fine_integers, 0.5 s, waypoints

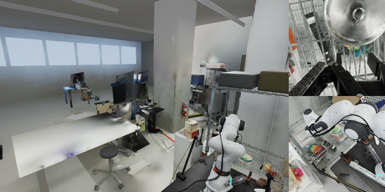R 694 214 1, 0 0 -100, 8 100 1, 45. Camera -1171 -425 1085, 59 77 -24, 79 -61 0
69363,21389,82,1261,31350,77,4516

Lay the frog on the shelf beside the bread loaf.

67499,15887,7135,-5585,30937,-34,5097
